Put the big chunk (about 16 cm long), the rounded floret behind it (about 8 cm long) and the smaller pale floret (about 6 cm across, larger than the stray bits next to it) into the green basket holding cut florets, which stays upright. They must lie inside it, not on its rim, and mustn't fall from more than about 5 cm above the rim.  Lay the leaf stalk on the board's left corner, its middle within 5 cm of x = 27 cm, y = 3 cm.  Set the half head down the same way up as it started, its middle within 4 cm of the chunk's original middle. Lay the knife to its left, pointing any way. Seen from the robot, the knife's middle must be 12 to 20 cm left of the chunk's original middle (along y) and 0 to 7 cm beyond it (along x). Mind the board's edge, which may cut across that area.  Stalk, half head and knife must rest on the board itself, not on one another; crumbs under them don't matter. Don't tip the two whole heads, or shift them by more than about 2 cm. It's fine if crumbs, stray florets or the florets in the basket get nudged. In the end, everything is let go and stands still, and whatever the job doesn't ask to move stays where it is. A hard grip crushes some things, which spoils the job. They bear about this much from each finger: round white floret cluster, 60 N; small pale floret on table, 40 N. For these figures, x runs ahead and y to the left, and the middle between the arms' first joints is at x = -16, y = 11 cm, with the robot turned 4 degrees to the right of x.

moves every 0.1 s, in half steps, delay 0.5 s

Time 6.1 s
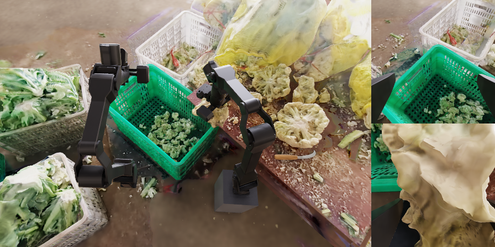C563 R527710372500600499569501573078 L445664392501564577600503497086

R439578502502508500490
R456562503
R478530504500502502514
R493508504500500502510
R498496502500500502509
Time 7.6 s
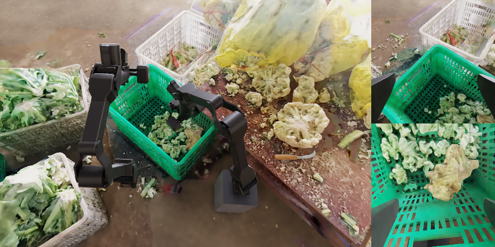C563 R501733371499600500575501567086 L445664392501564577600503497086

R615450542504478497500
R617454543504476497500
R617460542503476495500
R617462543503476495500
R617462543504476497500
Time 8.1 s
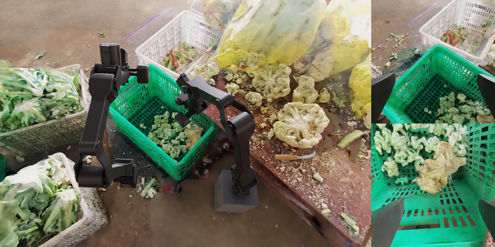C563 R516724377499600501568500573073 L445664392501564577600503497086

R617464542502474498500
R617464543501474496500
R615464544501476496500
R617462542504476497500
R617462542504476497500
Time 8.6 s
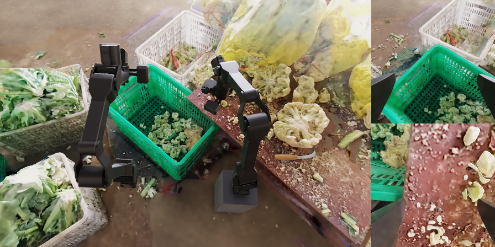C563 R545714388500600504551496586073 L445664392501564577600503497086

R595470534502480498500
R571478526502484498500
R535488513500492498500
R511496506
R498502500
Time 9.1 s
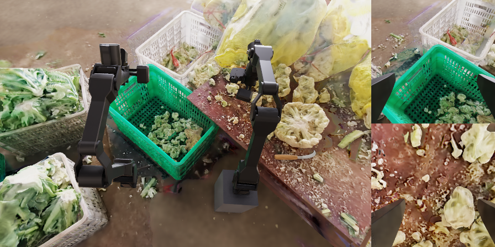C563 R574705400501600506532494595073 L445664392501564577600503497086

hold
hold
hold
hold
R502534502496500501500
